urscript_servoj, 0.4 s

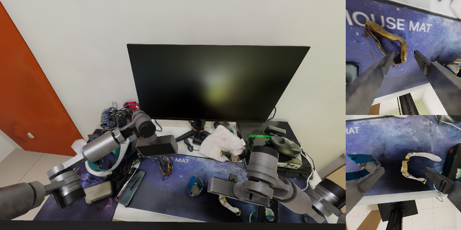R joints 142 -81 -140 -117 35 132 80, 370 -202 101, 33 -9 -94, -25 -97 1, 80. L joints -128 -101 146 -73 -36 89 -54, 514 32 59, -3 -30 -95, -8 -95 30, 40. Torso joints 621. Base. Camera 143 3 716, 74 1 -68, 1 -100 0
servoj([2.4699, -1.4179, -2.4439, -2.0494, 0.6158, 2.3009, 1.3947]) # right
rq_move(32) # right
servoj([-2.2340, -1.7591, 2.5415, -1.2783, -0.6320, 1.5525, -0.9508]) # left
rq_move(144) # left
set_torso([0.621])
set_base([0.000, 0.000, 0.0000])

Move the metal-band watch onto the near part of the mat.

rq_move(33) # right
servoj([-2.2130, -1.7774, 2.5411, -1.2193, -0.6086, 1.5012, -0.9291]) # left
set_base([0.000, 0.000, 0.0002])
